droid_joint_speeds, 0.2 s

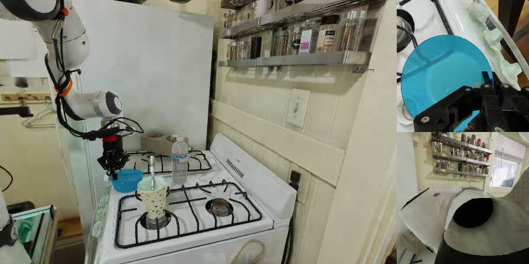R joints 9 11 38 -138 -26 117 13, 299 220 68, -9 -53 -84, -79 55 -26, 5. Camera 254 -528 482, 46 84 -30, 88 -46 5

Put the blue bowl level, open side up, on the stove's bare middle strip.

[0.01, 0.03, 0.00, 0.02, -0.03, -0.02, 0.03, 1.00]
